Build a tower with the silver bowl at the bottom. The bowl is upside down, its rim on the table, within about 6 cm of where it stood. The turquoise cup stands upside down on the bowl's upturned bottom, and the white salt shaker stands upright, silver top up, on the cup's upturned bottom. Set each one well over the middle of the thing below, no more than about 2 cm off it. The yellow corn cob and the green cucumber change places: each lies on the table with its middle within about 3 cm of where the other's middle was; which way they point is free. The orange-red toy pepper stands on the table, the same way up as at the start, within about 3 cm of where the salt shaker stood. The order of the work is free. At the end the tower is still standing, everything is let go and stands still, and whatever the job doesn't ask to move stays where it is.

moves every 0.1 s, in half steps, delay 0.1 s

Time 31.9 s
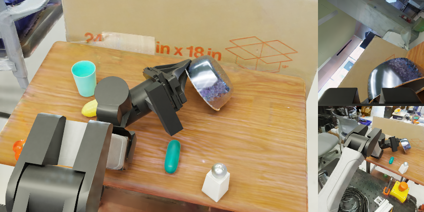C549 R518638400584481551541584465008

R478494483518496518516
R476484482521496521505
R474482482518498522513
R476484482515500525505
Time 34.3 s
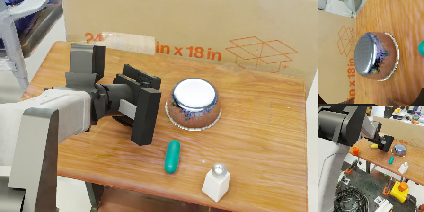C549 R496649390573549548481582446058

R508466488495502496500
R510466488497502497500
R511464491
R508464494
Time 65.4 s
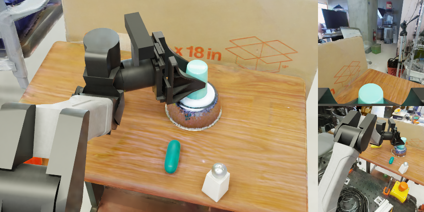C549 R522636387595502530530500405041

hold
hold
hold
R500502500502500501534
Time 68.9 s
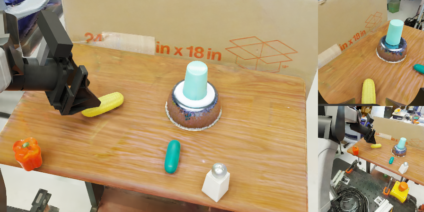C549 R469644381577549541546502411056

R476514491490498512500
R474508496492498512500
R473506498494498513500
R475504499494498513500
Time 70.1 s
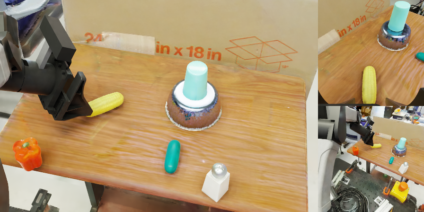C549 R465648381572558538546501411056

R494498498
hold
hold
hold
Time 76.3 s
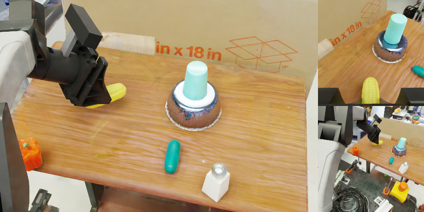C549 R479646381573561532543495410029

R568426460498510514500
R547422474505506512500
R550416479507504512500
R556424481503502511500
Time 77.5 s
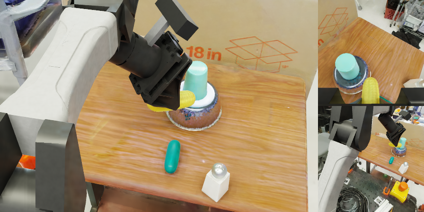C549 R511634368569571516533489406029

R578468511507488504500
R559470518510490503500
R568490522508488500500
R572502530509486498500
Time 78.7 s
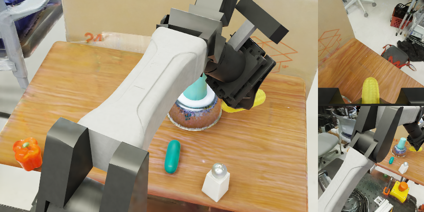C549 R544636370568568527542494409029

R578540532517480491500
R559522534517484491500
R559522532520484489500
R558520530520486487500
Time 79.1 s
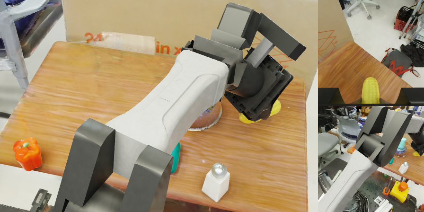C549 R552644371568565533547496412029

R557524527520486487500
R542514527518488489500
R531512528515490490500
R524512526512492493500
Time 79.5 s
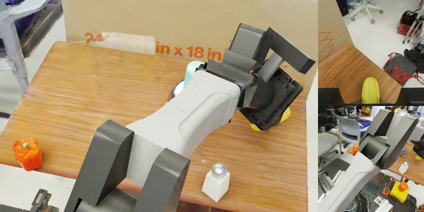C549 R557650372569562539550498414029

R520514523510494495500
R516518517507494496500
R514516515507496498500
R513510512507496498500
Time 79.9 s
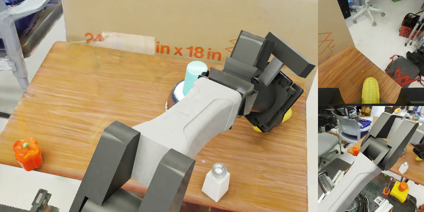C549 R558653374569560540551499414029

R513508512507496498500
R514508510507496498500
R514512510507496498500
R512514508505496497500
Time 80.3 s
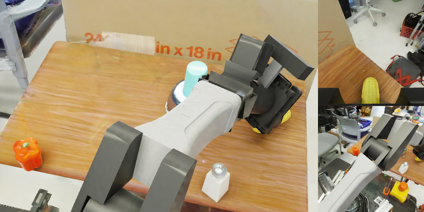C549 R559654375569560541552500414029

R513510506
R513506506
R512500508505498497500
R513500506
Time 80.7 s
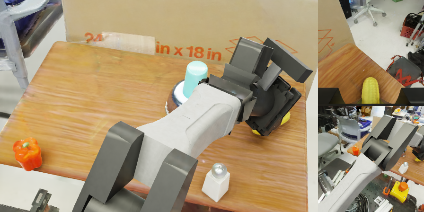C549 R559656375569559541552499415029

R511500505
R511500505
R507500504
R503500503
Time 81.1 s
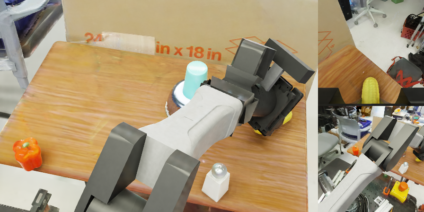C549 R560656375569558543552500415029

hold
hold
hold
R498500499500500500525
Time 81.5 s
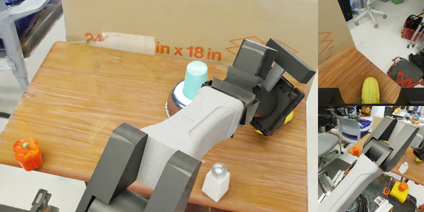C549 R560656376569558543553501415029

R498500499500500500525
R498500499500500500517
hold
hold
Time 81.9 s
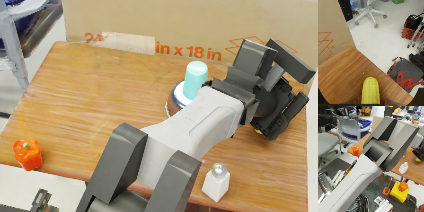C549 R560656376569558543553501415053

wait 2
R475480484
R450460471
R432422448499498502500
R422386439498494501500
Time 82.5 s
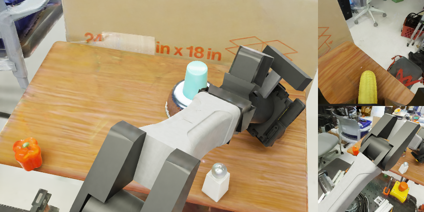C549 R556657370568561542552500415053

R421364437502488501511
R424354432504484499511
R431380429504484499506
R435416431502484501500
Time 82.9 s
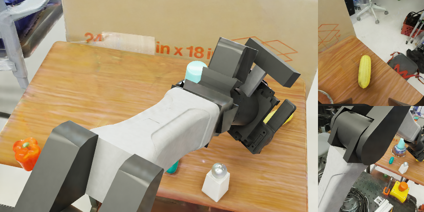C549 R544639359565561546557500418064

R437450431498484501500
R452472450497488503500
R456474451499488502500
R455468447502488499500
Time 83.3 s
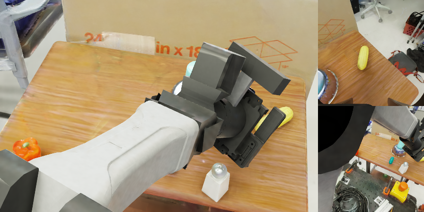C549 R537637349561563548562500421064

R446466430502488499500
R464460454506490495500
R468466468510490495500
R468480474510488495500
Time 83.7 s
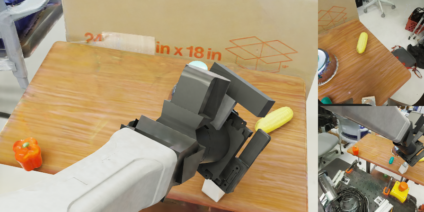C549 R529636339558565549566499425064

R462496466507488498500
R464494473507490498500
R474482484509492497500
R483480495510492495500
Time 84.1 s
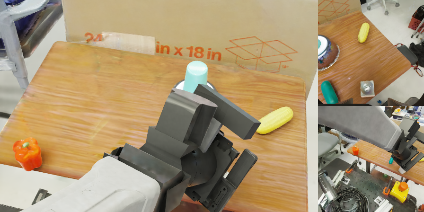C549 R523641332554567551569499427064

R489480501510494495500
R493484504510494495500
R493486502510496495500
R493486502508496494500
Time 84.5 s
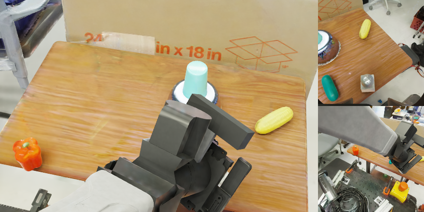C549 R522644331553567552570500429064

R495482503508496494500
R496480505510496495500
R496476507510496495500
R498472508509498497500
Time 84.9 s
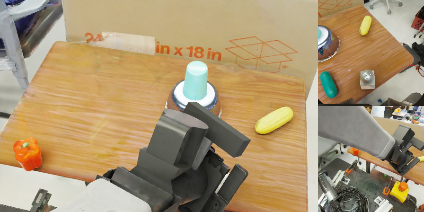C549 R521646330553567553571500430064

R500468508507498496500
R500468508508498494500
R500468508508498494500
R502468509508498494500
R500472508507498496500
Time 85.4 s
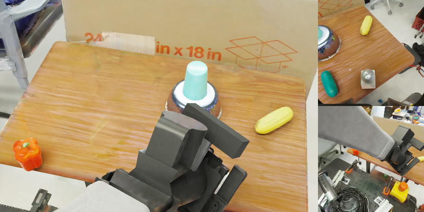C549 R521644330553565554571500430064

R500482506
R499494504
hold
hold
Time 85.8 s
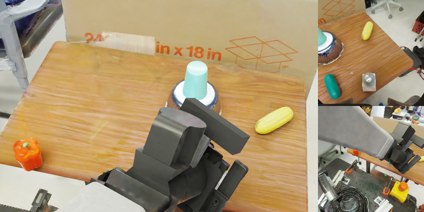C549 R521642331553563556572501431064

R512514516
R524530530
R536542540500498500500
R540546541500496500500
R536534534
R535522529502496499500
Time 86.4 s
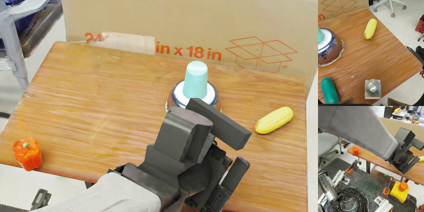C549 R524649337551565556574501433064

R531512524
R526508518
R517510511
R515510506
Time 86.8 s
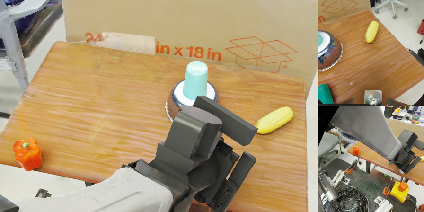C549 R526650340551563558575501434064

R514512502500502500495
R512512502500502500495
R513512500500504500491
R511514499498504501491
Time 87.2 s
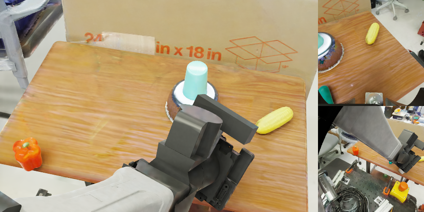C549 R527650340551562559575501434056

R509512497498504501495
R507506498498502501491
R504500499500502500491
R502498501500500500491
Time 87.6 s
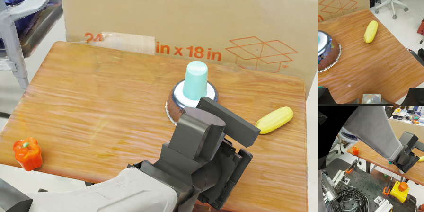C549 R528651340551563558574501433033

R498502499499500502491
R498502499499500502491
R498502499499500502491
R498502499500500500495
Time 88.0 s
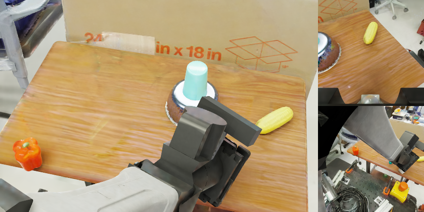C549 R528651340551563558574501433029

R499502498498500499495
R497488497498500501495
R495472494500500500505
R494446492
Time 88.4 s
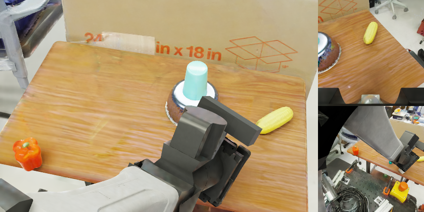C549 R528651340551564558574501433029

R491422489
R492426491
R495442496
R495474494
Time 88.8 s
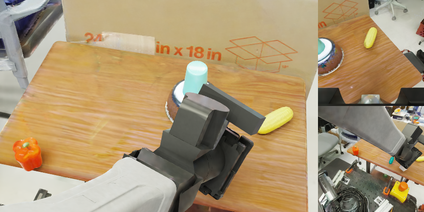C549 R528642340552562559574501433029

R493494489
R493494489
R493492494
R497490495
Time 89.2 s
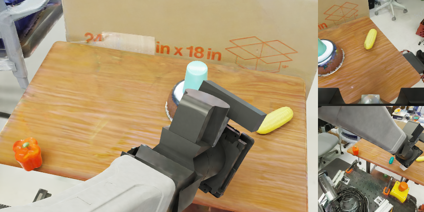C549 R527642339551564558574501433029

R499488498
R501488498
R500494500
hold
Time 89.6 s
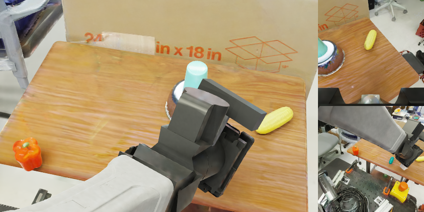C549 R527640339552563558574501433029

R498504499
R499504498
R501504498
R501504498
R499504498
R498504499
R501504498
R501504498
R501484525498498501500
R499466552495494503500
R502438586495490503500
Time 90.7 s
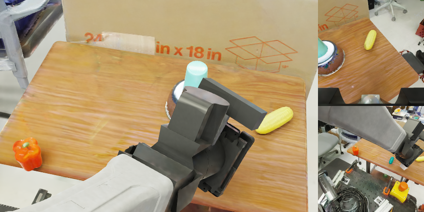C549 R528639340551564557574501433029

R497428610496486501500
R486434611493484504500
R480450601488484507500
R476464593485484508500
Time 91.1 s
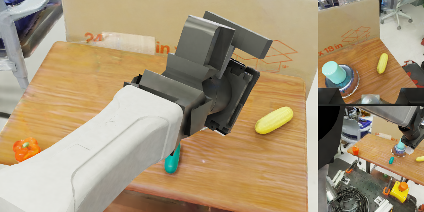C549 R529621361548560564579502439029

R472472588483484508500
R464486579486484506500
R461498568486484506500
R462512549486486506500
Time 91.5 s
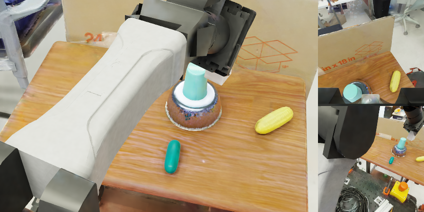C549 R526611377544560567583502444029

R468520543488488505500
R470526537488490505500
R473528536491490503500
R475526534493490502500
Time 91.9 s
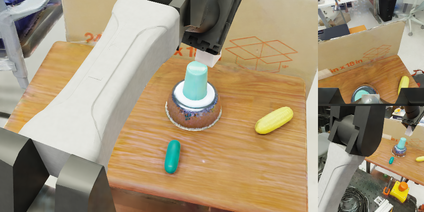C549 R523610384541561567585501447029

R478526525493492502500
R485530516495494503500
R490534514495494503500
R492538512495494503500
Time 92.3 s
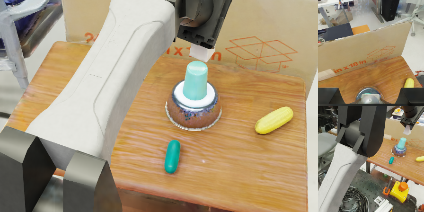C549 R522611386540562567586501448029

R492544512496494501500
R494548513496496501500
R494542513
R495514517
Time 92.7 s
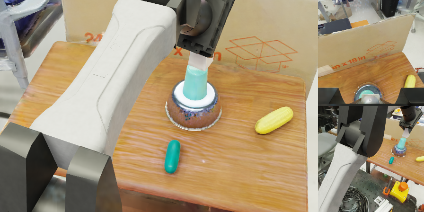C549 R521617384539566564586500448029

R496500522507496498500
R494500519505494497500
R495502517504494499500
R495502517504494499500
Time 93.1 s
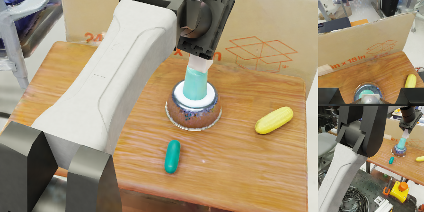C549 R522617385539565565586500448029

R494502515
R494506513
R496508507
R499510504
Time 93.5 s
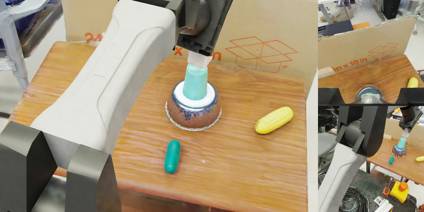C549 R521616387538563568587501450029

R500512500
R502514499
R502510499
R502506499
